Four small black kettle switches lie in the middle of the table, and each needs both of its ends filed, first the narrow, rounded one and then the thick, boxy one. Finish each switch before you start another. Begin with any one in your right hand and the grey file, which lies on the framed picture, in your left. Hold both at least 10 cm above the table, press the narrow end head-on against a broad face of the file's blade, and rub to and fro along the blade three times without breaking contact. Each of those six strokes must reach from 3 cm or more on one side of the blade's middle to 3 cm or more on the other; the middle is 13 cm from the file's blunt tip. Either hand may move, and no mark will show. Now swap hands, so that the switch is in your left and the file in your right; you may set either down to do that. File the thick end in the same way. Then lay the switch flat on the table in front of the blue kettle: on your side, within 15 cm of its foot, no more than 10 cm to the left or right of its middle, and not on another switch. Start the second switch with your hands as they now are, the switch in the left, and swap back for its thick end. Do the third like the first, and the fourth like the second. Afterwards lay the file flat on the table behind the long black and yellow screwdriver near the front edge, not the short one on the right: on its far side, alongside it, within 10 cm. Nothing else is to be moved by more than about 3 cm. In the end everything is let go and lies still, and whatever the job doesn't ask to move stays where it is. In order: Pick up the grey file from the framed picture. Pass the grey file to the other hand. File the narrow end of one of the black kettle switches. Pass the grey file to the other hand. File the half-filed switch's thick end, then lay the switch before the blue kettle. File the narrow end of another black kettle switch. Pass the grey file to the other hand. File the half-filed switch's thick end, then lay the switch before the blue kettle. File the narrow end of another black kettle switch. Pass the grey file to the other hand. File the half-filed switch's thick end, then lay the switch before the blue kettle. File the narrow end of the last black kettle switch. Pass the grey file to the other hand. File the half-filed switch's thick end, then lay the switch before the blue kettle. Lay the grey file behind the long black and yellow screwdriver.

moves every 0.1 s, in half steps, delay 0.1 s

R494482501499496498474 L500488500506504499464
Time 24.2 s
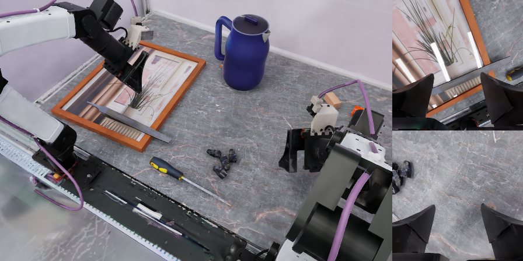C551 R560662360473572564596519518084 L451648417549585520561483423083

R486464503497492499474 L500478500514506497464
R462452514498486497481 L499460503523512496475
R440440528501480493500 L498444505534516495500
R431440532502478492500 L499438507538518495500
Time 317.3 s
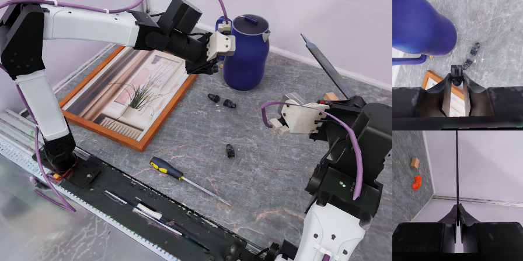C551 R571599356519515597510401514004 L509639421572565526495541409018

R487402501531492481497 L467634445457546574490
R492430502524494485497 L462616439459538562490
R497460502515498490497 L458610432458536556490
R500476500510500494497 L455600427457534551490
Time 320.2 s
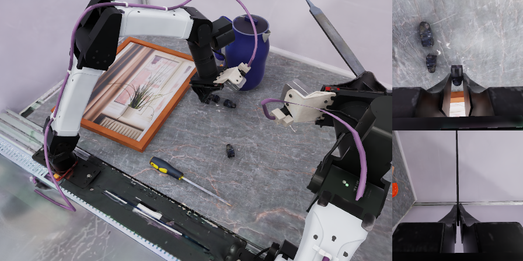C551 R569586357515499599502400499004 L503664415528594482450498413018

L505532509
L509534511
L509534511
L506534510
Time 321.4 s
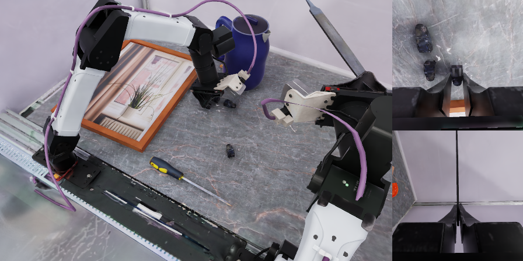C551 R569586357515499599502400499004 L504671416528594482449499414018

L499518510
L498516508
L498510505
L500504504
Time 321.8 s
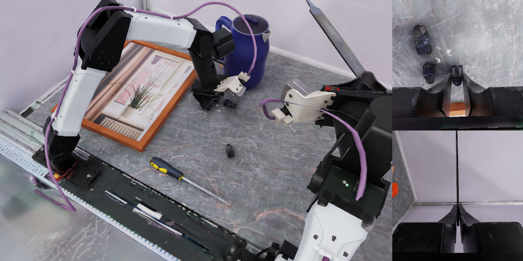C551 R569586357515499599502400499004 L505673416528594482449499414018

hold
hold
hold
hold
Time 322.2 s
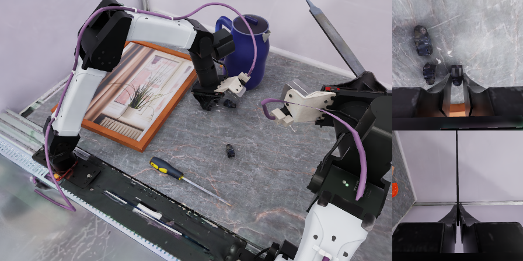C551 R569586357515499599502400499004 L505673416529594482449499414018

L498498501501498502525
L498498501500498500525
L498498501500498500523
hold
hold
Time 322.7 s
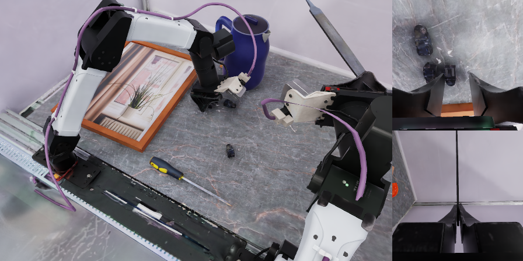C551 R569586357515499599502400499004 L505673416528594482449499414042

hold
hold
hold
hold
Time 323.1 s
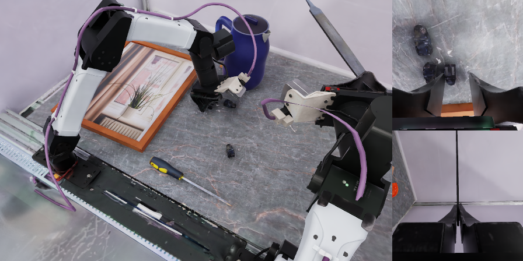C551 R569586357515499599502400499004 L505673416528594482449499414042

L498476501
L501456502
L497434499499494503505
L497412495500488504505
L491416489498474508500
L482430476494462515500
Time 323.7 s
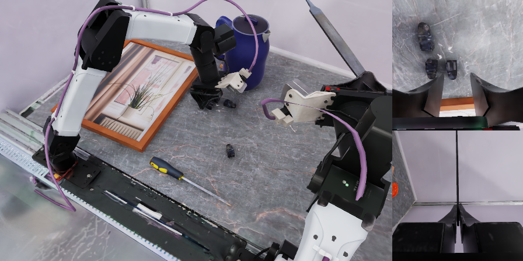C551 R569586357515499599502400499004 L504669416527595482452497412047

L479442466495452519500
L485442460496448518500
L498442455500446516500
L506444453502444515500
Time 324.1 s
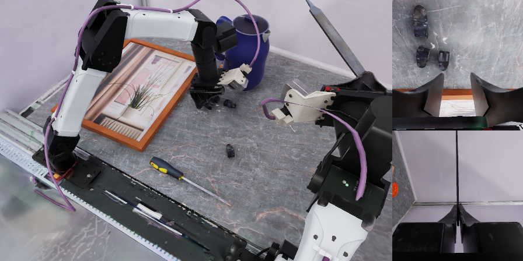C551 R569586357515499599502400499004 L501666413520597484472490405047

L512448457503442514500
L515452457503440514500
L515462457503438514500
L515472457504438516500
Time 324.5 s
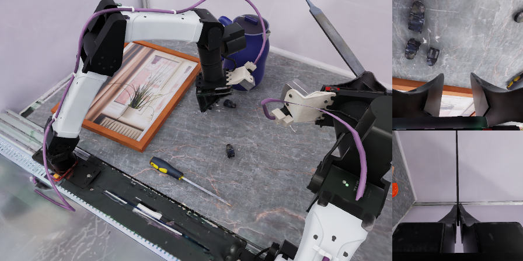C551 R569586357515499599502400499004 L503662407516598489497490401047

L515484457504438516500
L517492456505438518500
L515498457505436518500
L516496459507436517500
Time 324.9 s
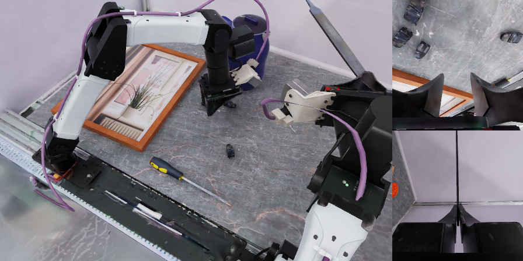C551 R569586357515499599502400499004 L506660401512599495525492403047

L516494459508436514500
L517492461510436513500
L519492460510436510500
L519494460512436509500
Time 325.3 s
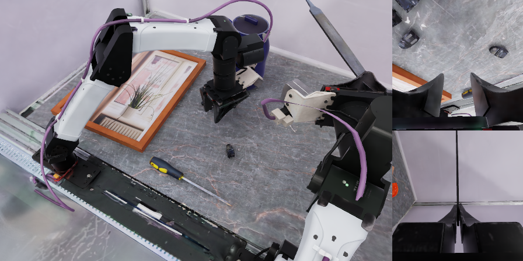C551 R569586357515499599502400499004 L509660395506600500551497414047

L517496461514438508500
L517494461516438507500
L518494463517438506500
L518494463519436505500
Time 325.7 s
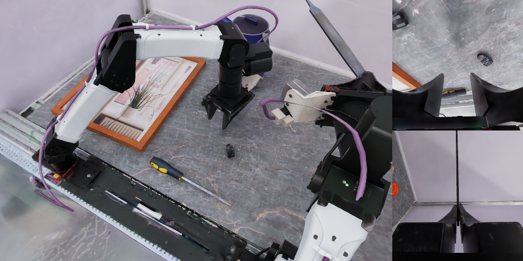C551 R569586357515499599502400499004 L513660389503600506573502431047

L518496463520436503500
L517496465520436503500
L516498466521438500500
L517498468522438499500
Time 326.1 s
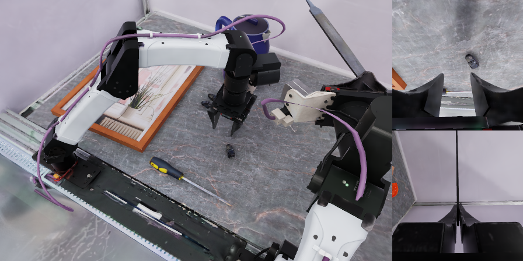C551 R569586357515499599502400499004 L516660383499599513589507455047

L515500469523438496500
L516500471525440495500
L512498480521454497500
L509502488520458496500
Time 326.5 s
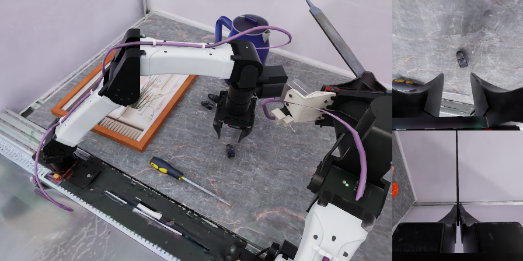C551 R569586357515499599502400499004 L519661378497598520598507480047

L506504494519462497500
L503506496519464497500
L500508496517472497500
L495514496516474500500
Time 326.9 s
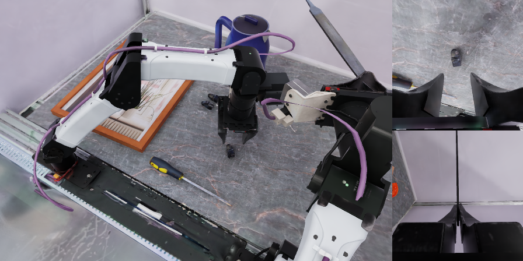C551 R569586357515499599502400499004 L521661376497597525600504498047

L494520497516474500500
L496520500517474497500
L497516502515480498500
L499508503512486498500
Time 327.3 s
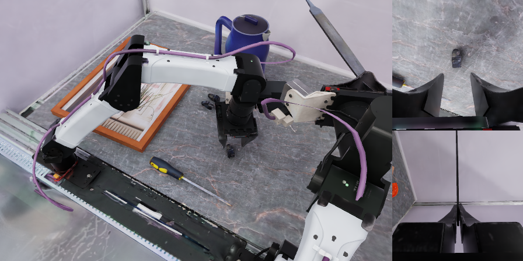C551 R569586357515499599502400499004 L520664375494596528599503510047

L501496506512492498500
L498496505511496499500
L496496505510500501500
L495496503510500501500
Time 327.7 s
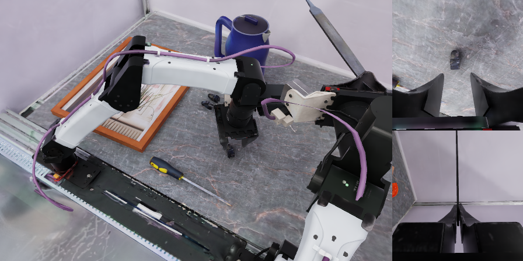C551 R569586357515499599502400499004 L521665375494595530599502514047

L497494502507500501500
L497494502
L497494502
L495494503
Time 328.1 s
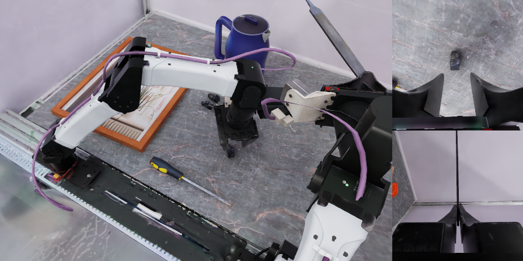C551 R569586357515499599502400499004 L521665375494594533599501514047

L496496500
L496496500
L496496500
L497496499
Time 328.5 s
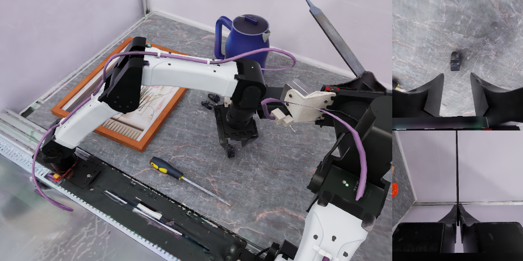C551 R569586357515499599502400499004 L521665375494594533599501515047

L498496501
L500496500
L500496500
L502496499
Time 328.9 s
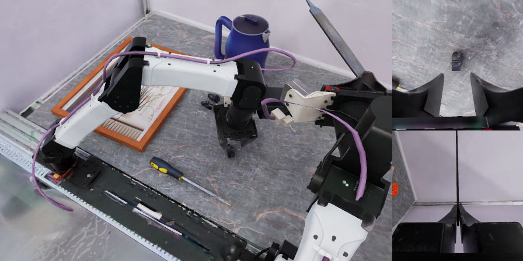C551 R569586357515499599502400499004 L520665375493594533599502515047

L502496499
L502496499
L502496499
L502496499
L502496499
hold
L502496499
L502496499
L502496499
L499504503
L499510507
L498522508
L501530506
L506532506
L508526507
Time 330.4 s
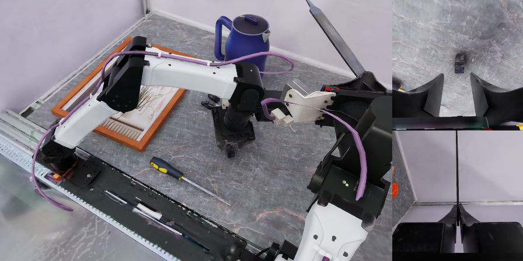C551 R569586357515499599502400499004 L519668375492594533599504515047

L511524508500502496500
L510524506
L509524504
L506528503
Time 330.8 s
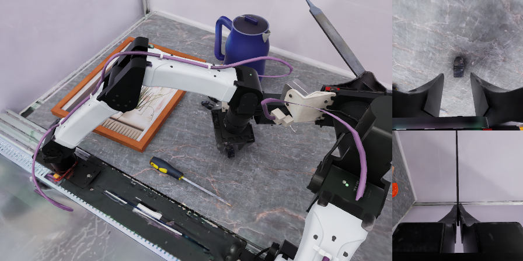C551 R569586357515499599502400499004 L519670376492594533599503515047

L505524504
L505518504
L505516504
L505514504
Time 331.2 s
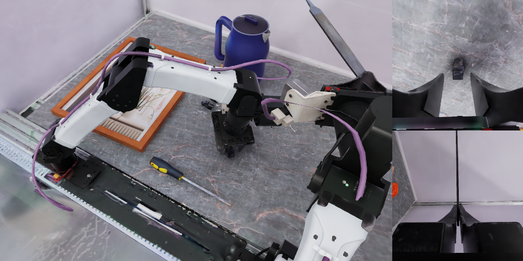C551 R569586357515499599502400499004 L519672376493594533599502515047

L503514505
L503512505
L502512503
L499510503
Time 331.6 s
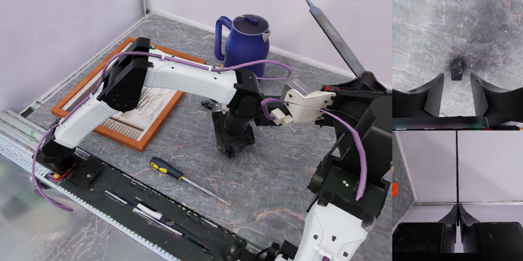C551 R569586357515499599502400499004 L520673376494594533599501514047

L500508500
L500506500
L500504500
L500504500
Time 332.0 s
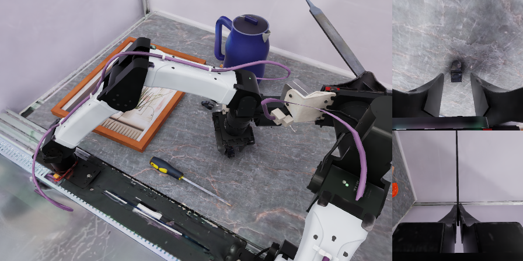C551 R569586357515499599502400499004 L520673376494594533599501514047

L499504498
L500504500
L500504500
hold
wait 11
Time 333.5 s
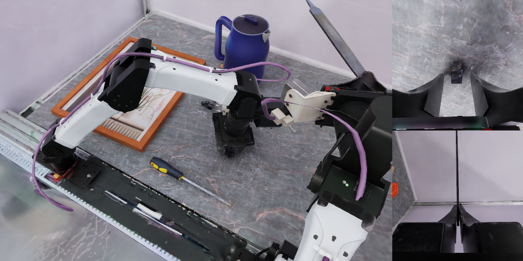C551 R569586357515499599502400499004 L520674376494594533599502514047

hold
L497498499500500500460
L497500499500500500460
L497500499500500500465
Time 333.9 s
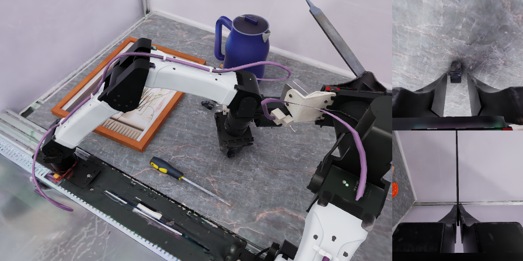C551 R569586357515499599502400499004 L520674376494594533599502514027

L500500500499500498482
L500500500499500498482
L500500500499500498482
hold
hold
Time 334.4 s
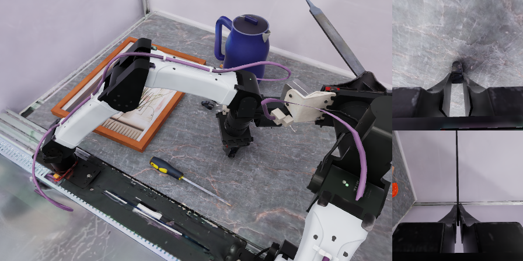C551 R569586357515499599502400499004 L520674376494594533599502513018

hold
hold
hold
hold
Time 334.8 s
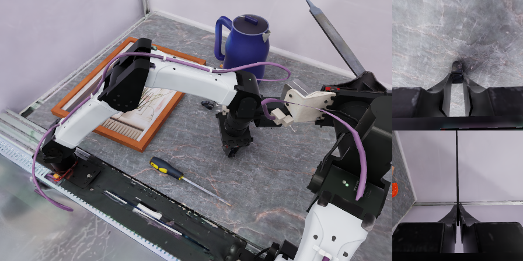C551 R569586357515499599502400499004 L520674376494594533599502513018

hold
hold
L503476501502500495490
L507456501501500490490
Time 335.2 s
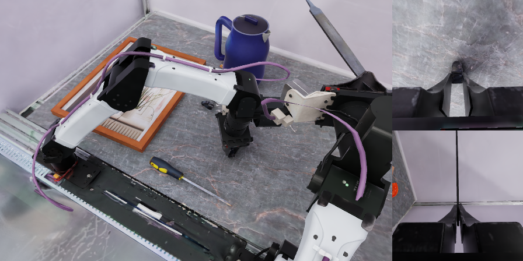C551 R569586357515499599502400499004 L520674376494594533599501514018

L509426504500504479490
L513398507501508470490
L513400507501510470490
L515406515502520462490
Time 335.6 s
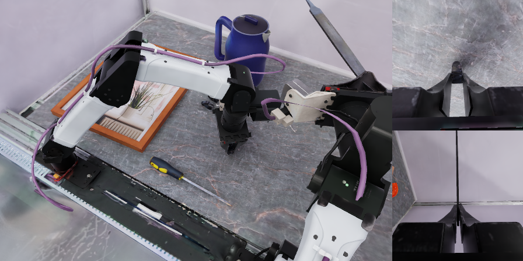C551 R569586357515499599502400499004 L519667377500595532599496513018

L511428519502530462490
L500446525505538460490
L509438529509542454490
L523428529513544449490
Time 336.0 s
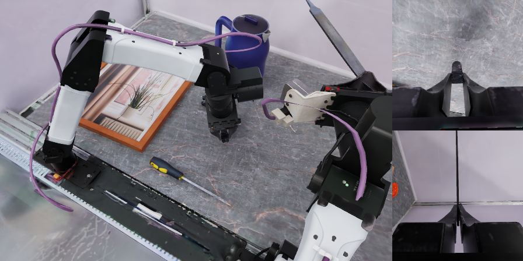C551 R569586357515499599502400499004 L514659380515594531599483502018

L532422525517546445490
L535424526523546446490
L531428526526544447490
L531424526528542448490
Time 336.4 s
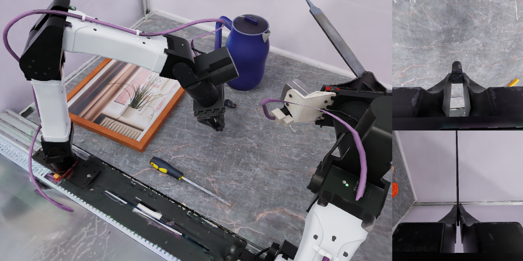C551 R569586357515499599502400499004 L511652384539587531592465483018

L529420527533542448490
R494502501 L530418529537540447490
R489502504 L530416529540538448490
R459506509500498500497 L531416526541534450490
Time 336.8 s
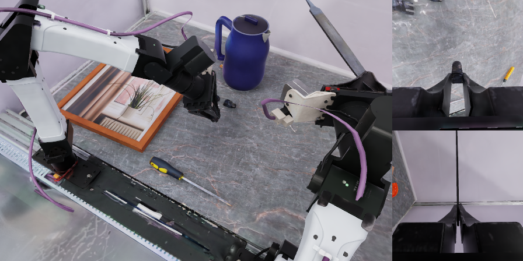C551 R569585357515499599502400499004 L509646388558575532580453463018

R434512516500496500497 L531418524540530453490
R426518516 L531422519536526457490
R433528514496500500497 L531424519535522460490
R447544516492508502497 L529426518534520463490
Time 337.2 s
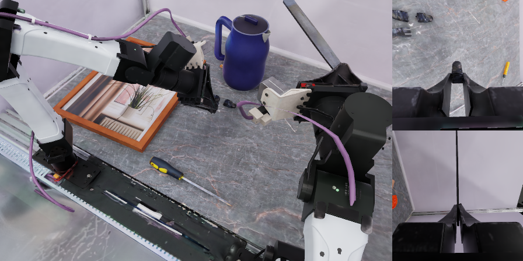C551 R556582359506495600501400495004 L508641391573560533567449446018

R447552520489512501497 L524428519536518462490
R465548515490512499497 L524434514530516467490
R467538514494514497497 L522430515530514467490
R465530515496514497497 L523426517532514466490
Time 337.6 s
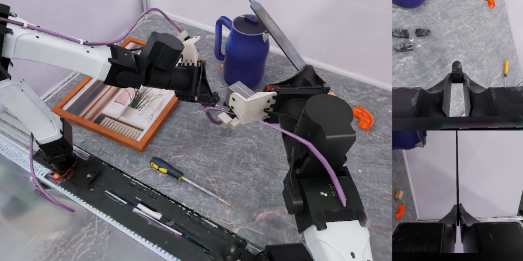C551 R543585361501497600502400497004 L508638393580549534558450436018

R445532521496512497497 L519426517535514464490
R451530518496506497496 L519432514528510468490
R452530517498508497497 L518430513530510467490
R455530514498510497497 L518426513533510465490
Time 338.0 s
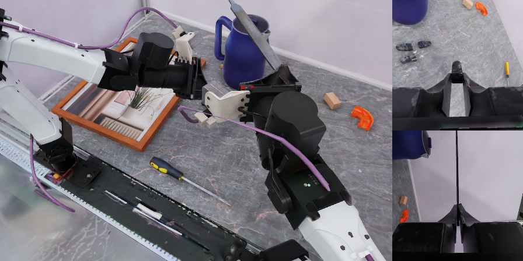C551 R533588364500498600501400498004 L507635395585539535552454428018

R440528515501508497497 L513426516538510465490
R447522511 L515428515531508469490
R449532515499504498497 L517422514534508467490
R452542513498506497496 L514420513538508465490
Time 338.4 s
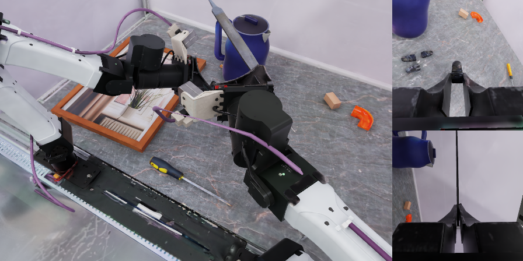C551 R523590367499499600500400499004 L506632397588529537546459421018

R442548514 L510422513541508466490
R447560511497500495497 L507414517546508463490
R464562506 L506402519552506458490
R490544499 L505398518558506456490
